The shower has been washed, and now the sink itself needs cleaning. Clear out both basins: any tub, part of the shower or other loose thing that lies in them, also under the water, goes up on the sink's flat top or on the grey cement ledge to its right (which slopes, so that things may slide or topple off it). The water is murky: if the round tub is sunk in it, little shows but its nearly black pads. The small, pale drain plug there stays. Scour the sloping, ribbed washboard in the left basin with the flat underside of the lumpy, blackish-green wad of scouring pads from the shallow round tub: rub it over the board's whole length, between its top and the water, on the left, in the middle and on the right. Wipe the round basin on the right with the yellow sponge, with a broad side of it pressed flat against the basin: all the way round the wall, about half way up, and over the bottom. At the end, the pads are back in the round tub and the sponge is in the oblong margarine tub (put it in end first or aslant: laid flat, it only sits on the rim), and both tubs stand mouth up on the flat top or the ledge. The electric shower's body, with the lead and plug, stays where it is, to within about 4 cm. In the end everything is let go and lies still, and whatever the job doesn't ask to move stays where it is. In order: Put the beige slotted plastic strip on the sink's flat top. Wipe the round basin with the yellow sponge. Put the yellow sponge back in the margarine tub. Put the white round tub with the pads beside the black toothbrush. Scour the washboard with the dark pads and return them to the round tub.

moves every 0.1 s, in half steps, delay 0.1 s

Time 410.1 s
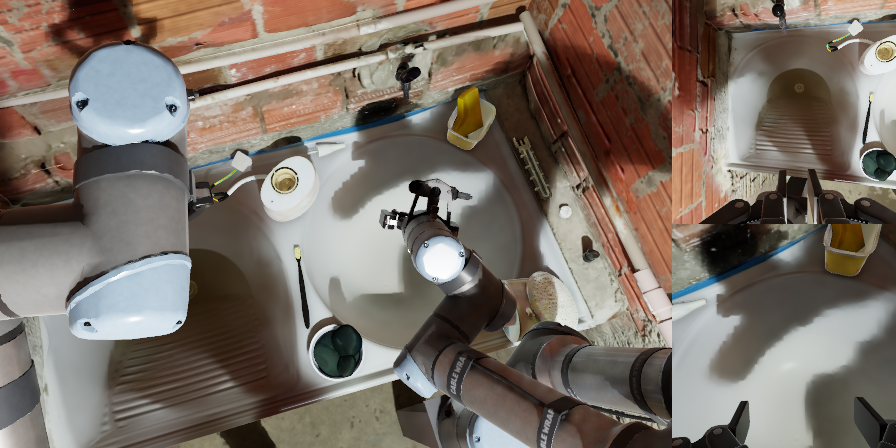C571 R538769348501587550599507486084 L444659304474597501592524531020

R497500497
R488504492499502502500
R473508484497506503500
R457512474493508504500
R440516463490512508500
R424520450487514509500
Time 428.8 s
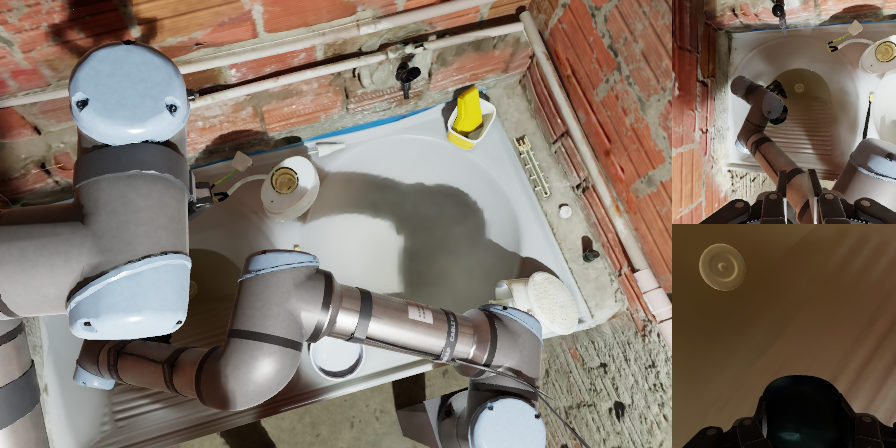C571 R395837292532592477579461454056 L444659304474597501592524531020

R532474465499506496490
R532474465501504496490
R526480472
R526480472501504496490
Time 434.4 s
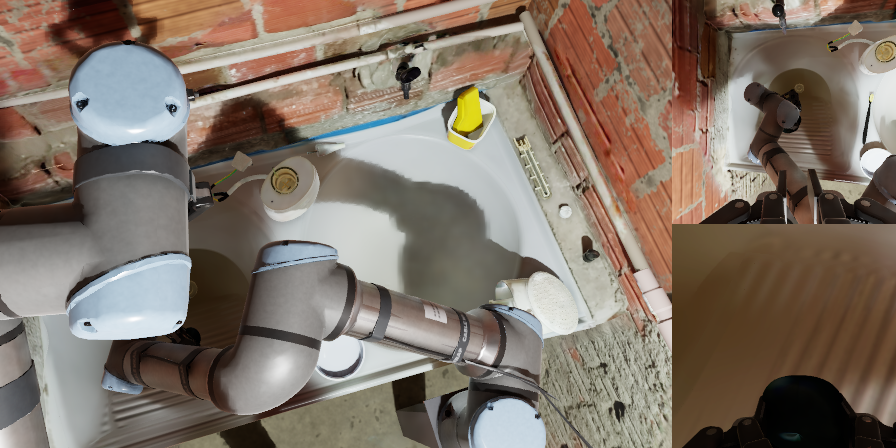C571 R414833290538589474566455440056 L444659304474597501592524531020

R494522529
R495522528
R495520526
R496518524
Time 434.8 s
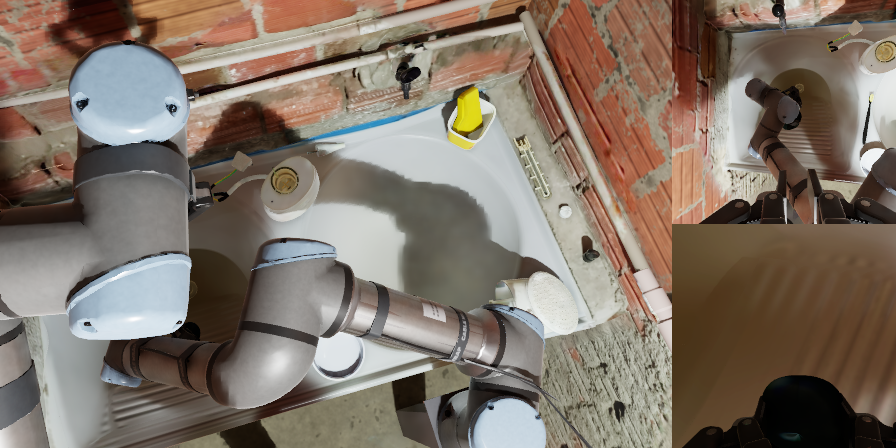C571 R413835293538589474566455440056 L444659304474597501592524531020

R496516522
R497516520
R497514518
R498514516
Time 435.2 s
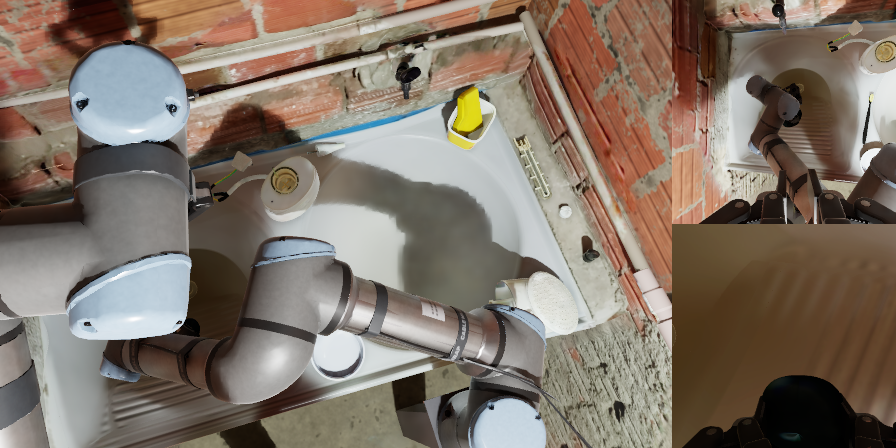C571 R412836295538589474566455440056 L444659304474597501592524531020

R498512514
R499512512
R499510512
R499510510
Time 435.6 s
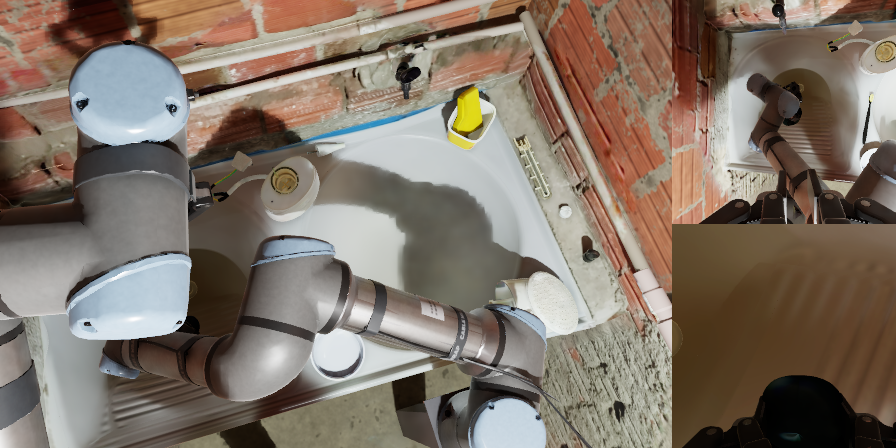C571 R411837297538589474566455440056 L444659304474597501592524531020

R499508510
R502508509
R502508509
R502508509
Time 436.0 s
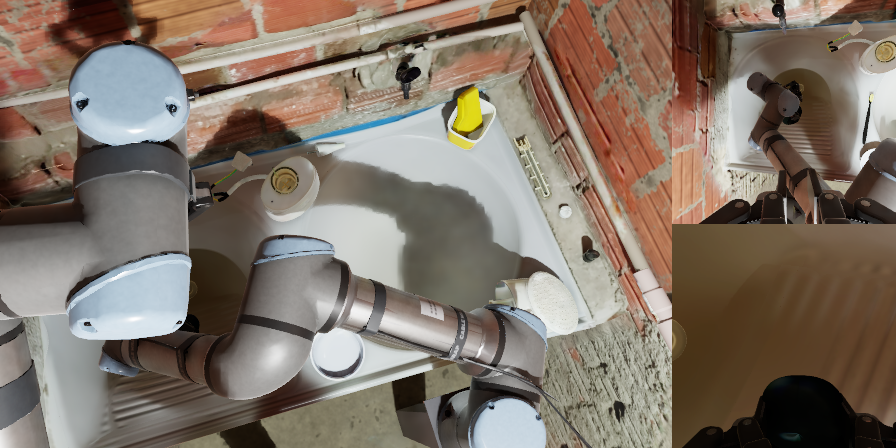C571 R411838298538589474566455440056 L444659304474597501592524531020

R502508509
R500508508
R500508508
R500508508
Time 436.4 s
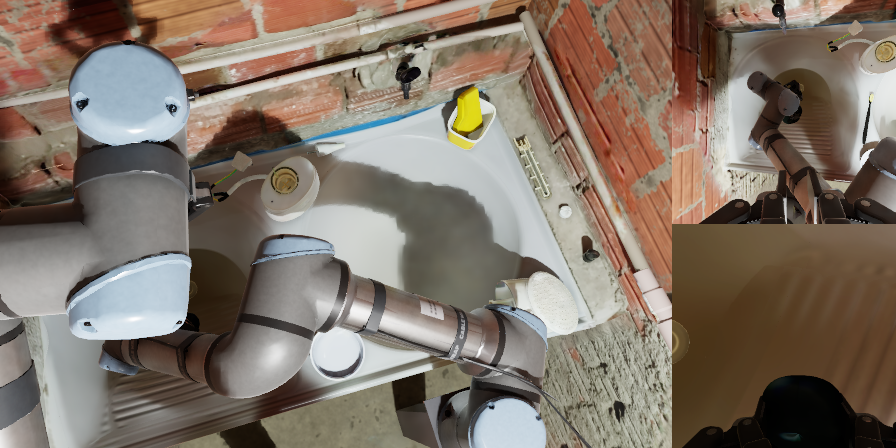C571 R411839298538589474566455440056 L444659304474597501592524531020

R500508508
R500508508
R502508509
R502506507
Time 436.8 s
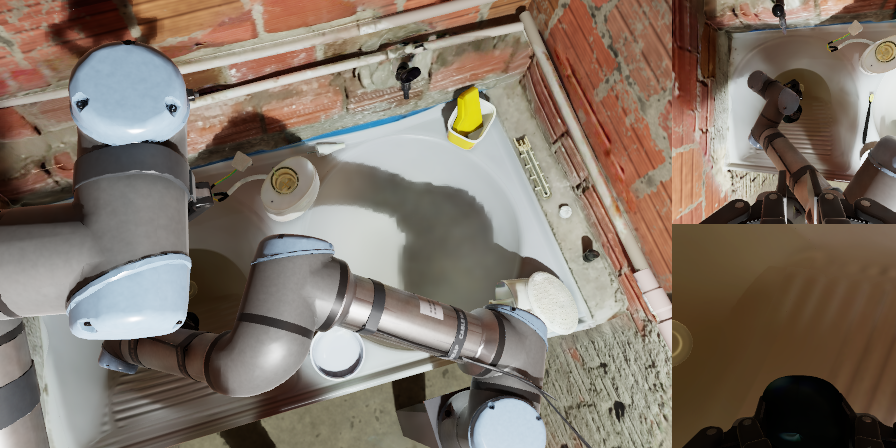C571 R410839299538589474566455440056 L444659304474597501592524531020

R503506505
R503504503
R503504503
R503504503
R503504503
R503504503
R504502501
R504502501
R504502501
R504502501
R504502501
R504502501
R499510510
R497516520
R492522529
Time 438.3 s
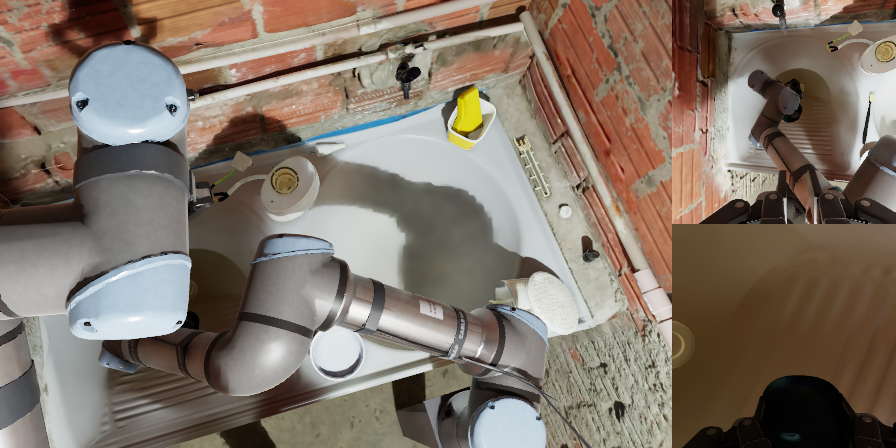C571 R410840300538589474566455440056 L444659304474597501592524531020

R490528537
R489530539
R489530541
R491530541
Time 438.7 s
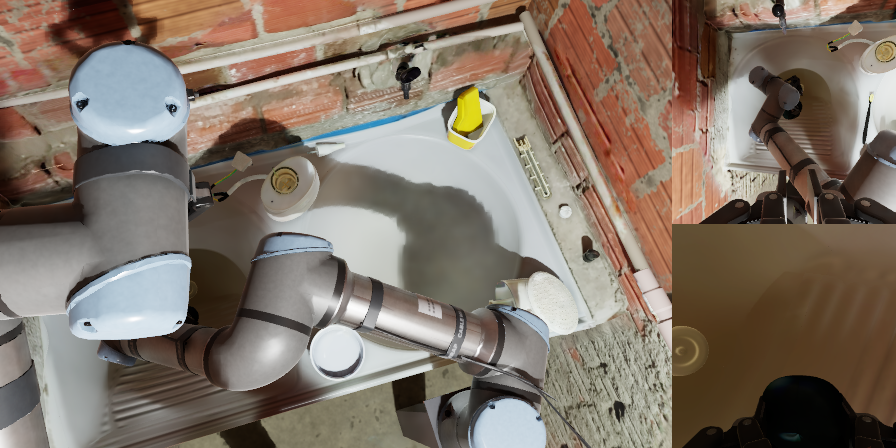C571 R409843304538589474566455440056 L444659304474597501592524531020

R492528535
R503514519
R514502504501502498490
R524492490
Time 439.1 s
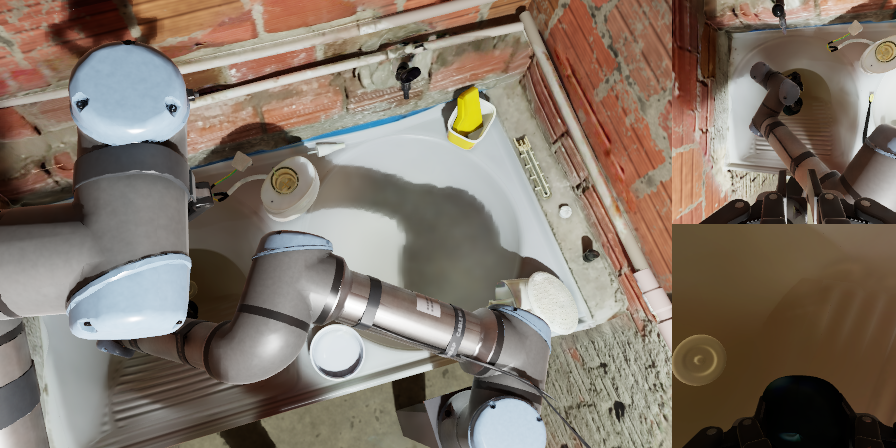C571 R408845307538589474566455440056 L444659304474597501592524531020

R532486482501504496490
R530484481499504496490
R531482477499504496490
R530480473499506496490
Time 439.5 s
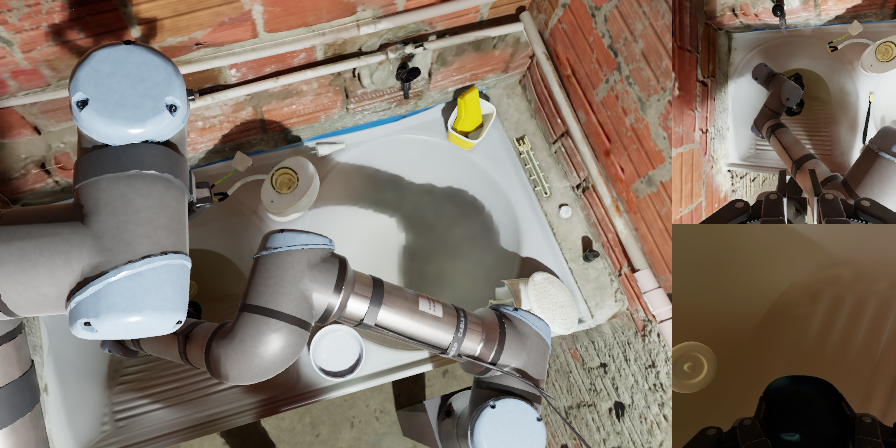C571 R411844306538589474565455439056 L444659304474597501592524531020

R533478472499506496490
R533476470501506496490
R530480473501504496490
R530478473501504496490
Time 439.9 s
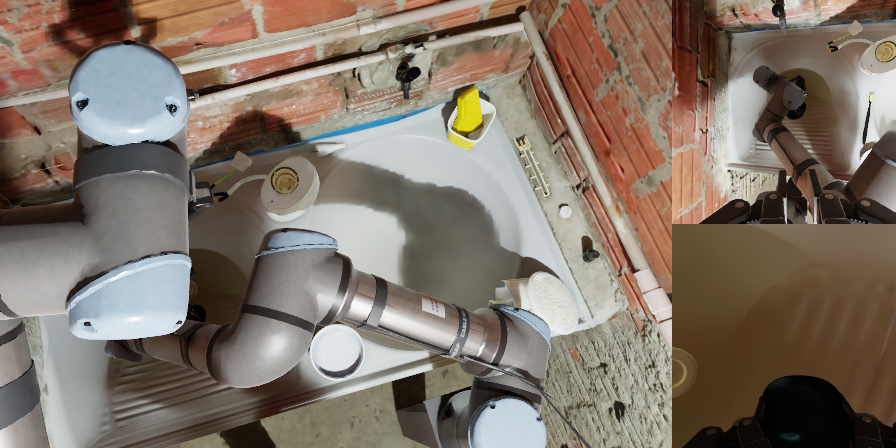C571 R414841304539588474563454437056 L444659304474597501592524531020

R531478471499504496490
R533478470499506496490
R533476470499506496490
R528480472499506496490
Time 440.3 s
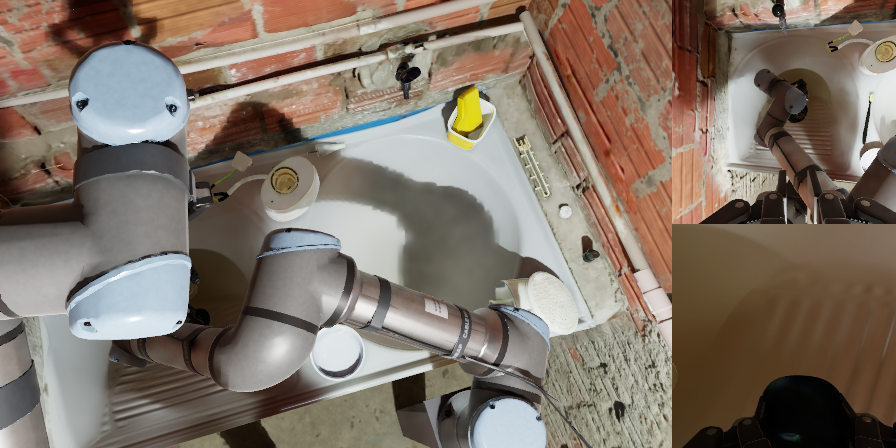C571 R418839300539588473561453436056 L444659304474597501592524531020

R530480473501506496490
R530478473501506496490
R533476472501506496490
R533476470502506494490
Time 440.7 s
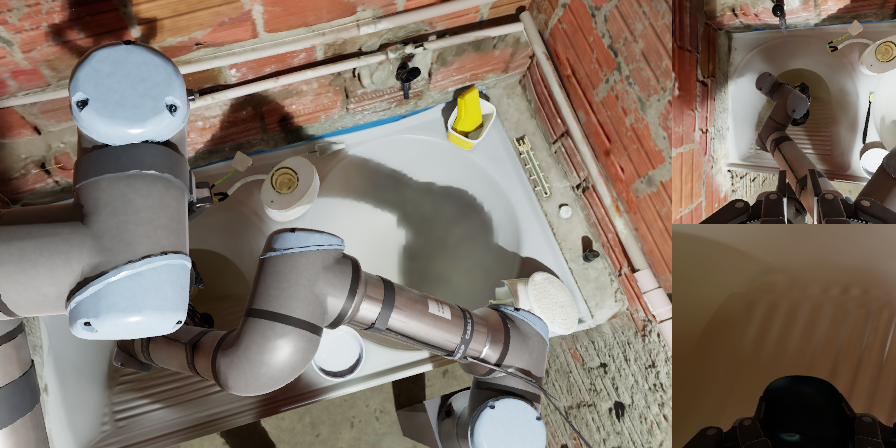C571 R421836298540588473558453434056 L444659304474597501592524531020

R528480472499504496490
R528478472499504496490
R531478471499504496490
R533476470501506496490
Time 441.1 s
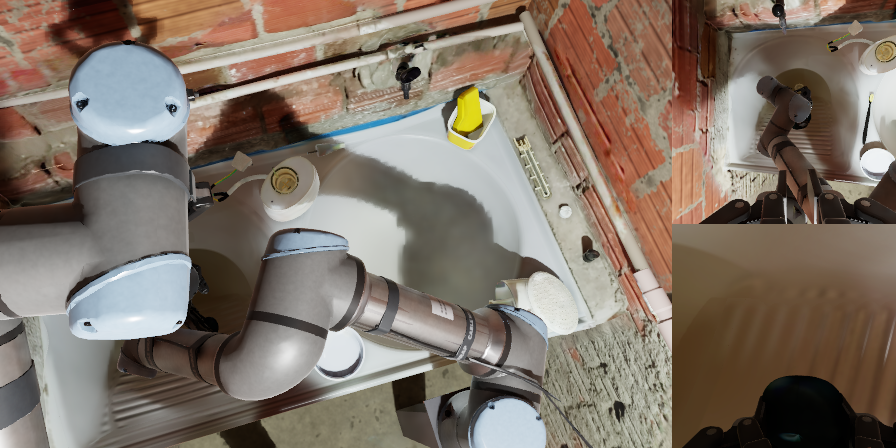C571 R425834295541587472556452433056 L444659304474597501592524531020

R533476470501506496490
R530480473501506496490
R530478473501504496490
R530478473499504496490
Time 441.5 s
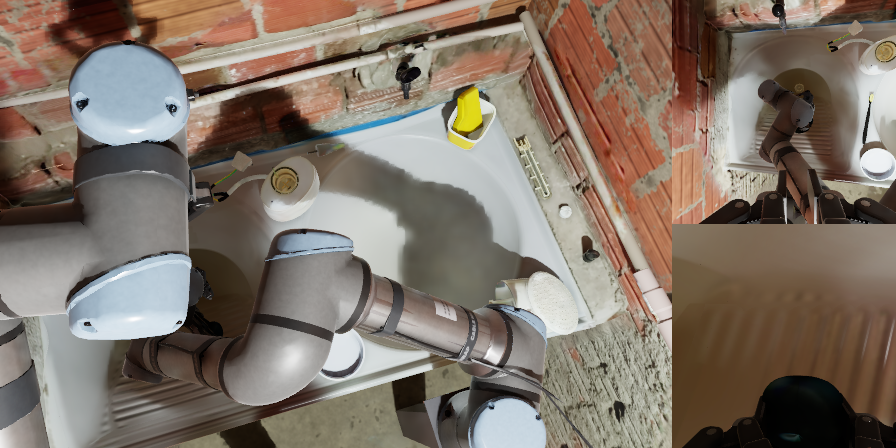C571 R428831292541587472554452431056 L444659304474597501592524531020

R533476472499506496490
R533476470499506496490
R528480474501506496490
R528478472501504496490
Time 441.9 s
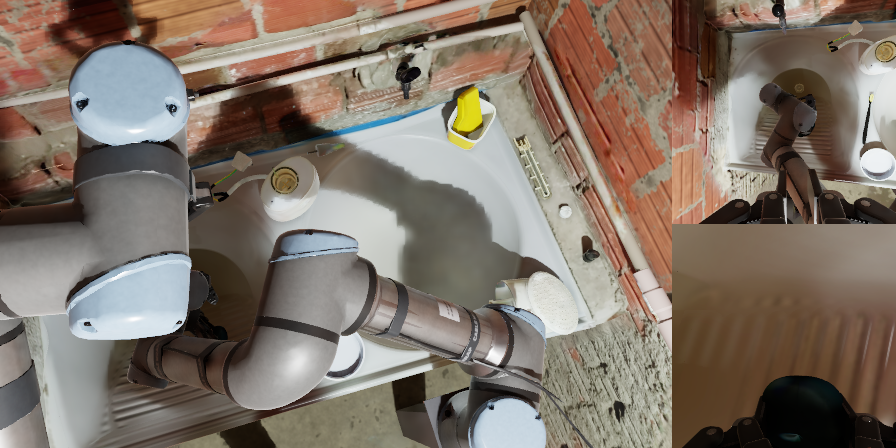C571 R432828289542586471552451430056 L444659304474597501592524531020

R530478473501504496490
R531476471501506496490
R533476470501506496490
R528478474499506496490
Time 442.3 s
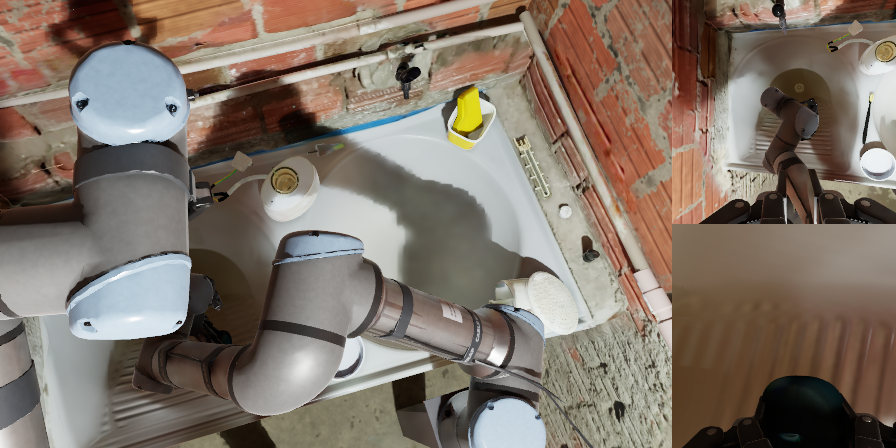C571 R435826286542586471549451428056 L444659304474597501592524531020

R530478473499506496490
R530478473499504496490
R533476472501506496490
R533476470501506496490
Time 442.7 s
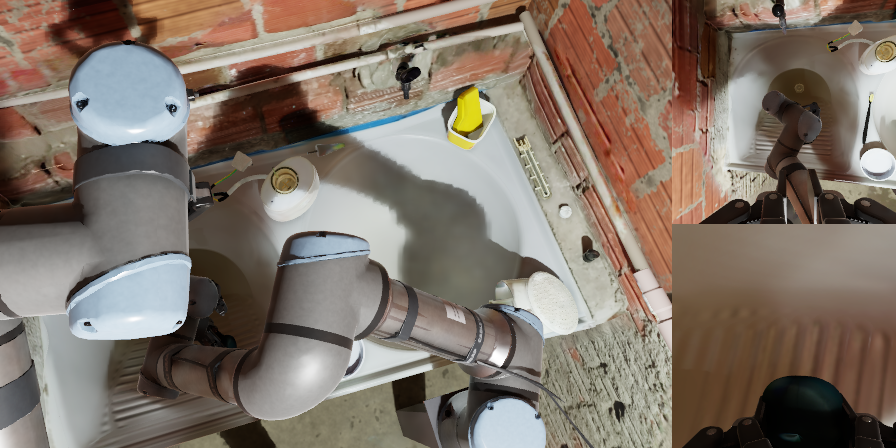C571 R438823283543585470547450427056 L444659304474597501592524531020

R528478474501504496490
R530478473
R530478473
R533476472501502498490
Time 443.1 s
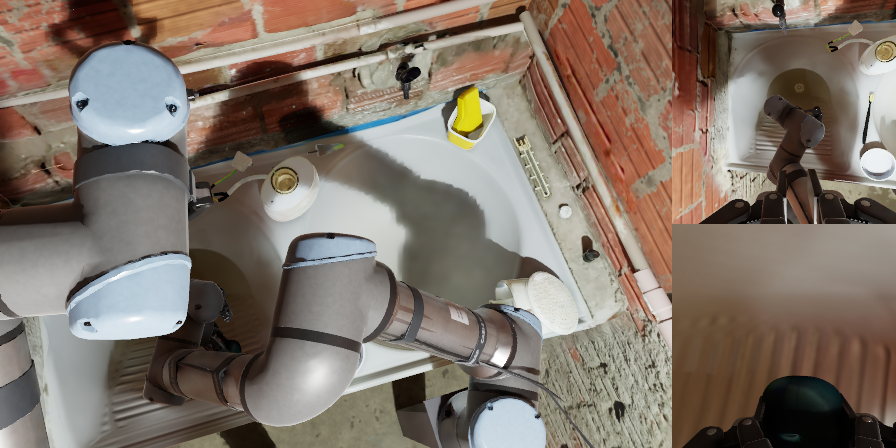C571 R442821280544585470545450426056 L444659304474597501592524531020

R533476470
R528480474
R528478474
R530478475499502498490
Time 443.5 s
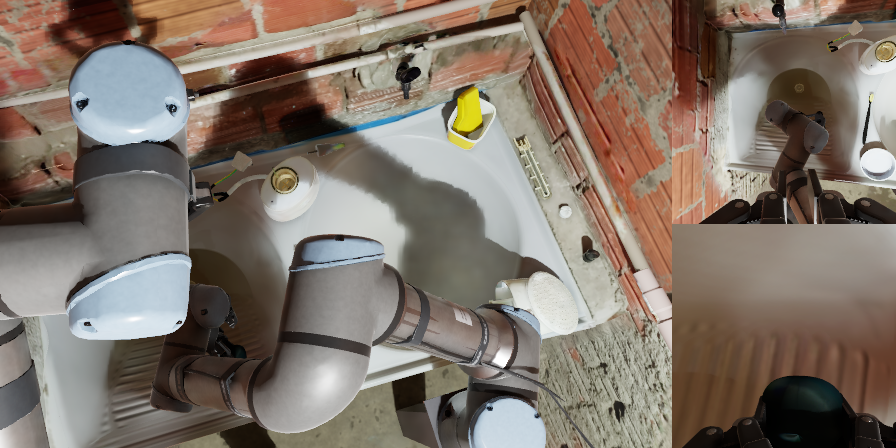C571 R445818277544585470544450425056 L444659304474597501592524531020

R533476472
R533476472
R528480474
R517492490
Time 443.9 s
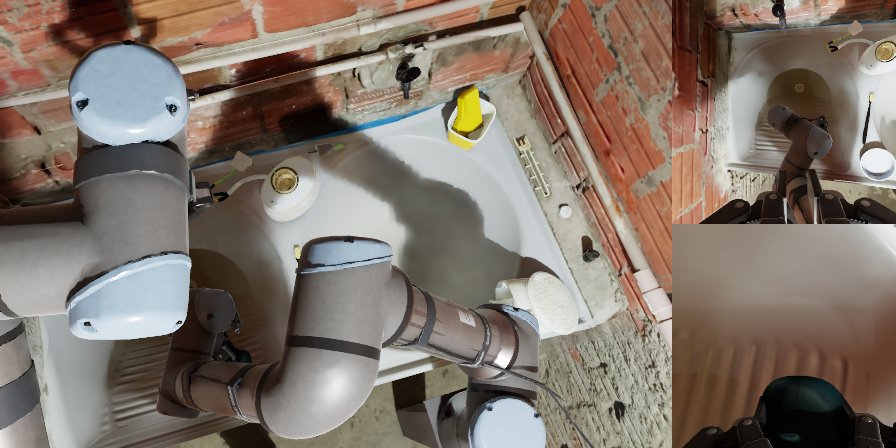C571 R449816274544584469544450425056 L444659304474597501592524531020

R505504505
R497512520
R492520529
R488526536
